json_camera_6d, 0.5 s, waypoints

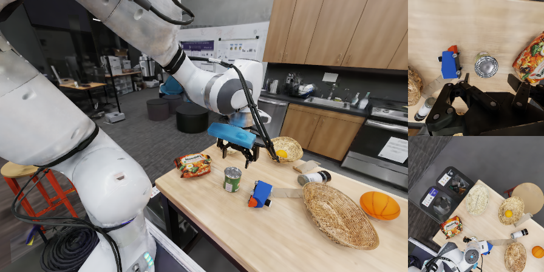R 115 99 570, -1 87 49, -80 -30 52, 88. Camera 473, 2 -88 -47
{"arm": {"position": [0.115, 0.099, 0.570], "rotation": [-0.603, 0.386, -0.698, -0.798, -0.300, 0.523], "gripper": 0.088}}

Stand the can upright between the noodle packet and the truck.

{"arm": {"position": [0.111, 0.091, 0.560], "rotation": [-0.613, 0.357, -0.705, -0.790, -0.299, 0.535], "gripper": 0.088}}
